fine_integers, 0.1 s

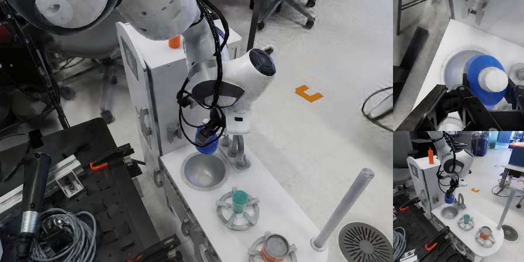R 590 182 186, -17 34 -92, 89 45 0, 43. Camera 300 -343 868, 29 60 -74, 90 -43 0
59043,18228,18592,-14610,-23799,-2965,4297

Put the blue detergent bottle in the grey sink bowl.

58567,18451,12254,-15768,-23044,-3175,310
